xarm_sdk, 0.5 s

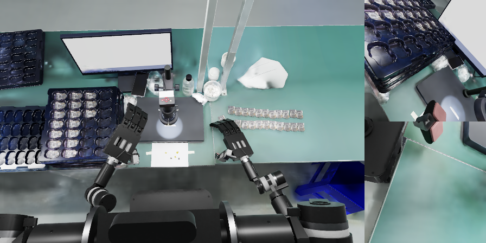R 419 -281 29, 24 94 -25, 73 -35 -58, 117, tips -37 85 166, 68 209 226, 65 237 201, 69 255 168. L 425 165 262, 23 -68 -70, -96 -29 -4, 118, tips -31 -92 165, 54 -217 211, 51 -244 186, 49 -262 153. Camera 60 -48 1466, 34 -2 -94, -4 -100 1
right.set_servo_cartesian([419.0, -281.1, 29.3, -113.1, -50.6, 3.7])
right.set_gripper_position(850)
right.move_thumb(-37.4, 84.7, 166.2)
right.move_index(67.7, 209.2, 225.8)
right.move_middle(64.7, 236.9, 201.1)
right.move_ring(69.2, 255.4, 167.8)
left.set_servo_cartesian([424.5, 165.5, 261.8, -176.9, -45.7, -75.6])
left.set_gripper_position(820)
left.move_thumb(-31.4, -91.9, 164.8)
left.move_index(53.7, -216.9, 210.8)
left.move_middle(51.1, -244.1, 185.8)
left.move_ring(49.0, -261.8, 153.2)

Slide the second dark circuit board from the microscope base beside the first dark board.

right.set_servo_cartesian([413.8, -275.3, 29.4, -113.3, -50.6, 1.4])
right.move_thumb(-37.0, 84.6, 166.8)
right.move_index(68.1, 209.3, 225.8)
left.set_servo_cartesian([424.4, 165.4, 261.6, -176.9, -45.8, -75.5])
left.set_gripper_position(818)
left.move_thumb(-31.1, -92.0, 164.7)
left.move_index(53.6, -216.9, 210.8)
left.move_middle(51.0, -244.0, 185.8)
left.move_ring(48.9, -261.7, 153.2)
